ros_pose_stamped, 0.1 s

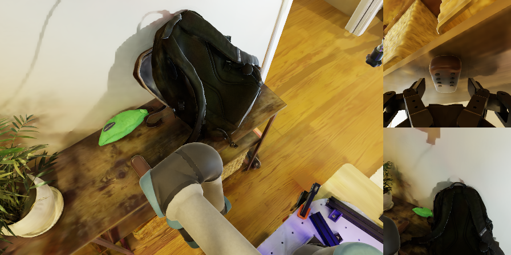R 526 29 31, 53 -47 -71, 66 75 0, 67. Camera 191 240 1226, 38 -31 -87, -63 -78 0
pose: {position: {x: 0.5256, y: 0.0289, z: 0.0312}, orientation: {x: 0.324, y: 0.865, z: -0.135, w: 0.359}}
gripper: {position: 0.0665}

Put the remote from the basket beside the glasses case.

pose: {position: {x: 0.5308, y: 0.0232, z: 0.0240}, orientation: {x: 0.327, y: 0.864, z: -0.136, w: 0.358}}
gripper: {position: 0.0447}
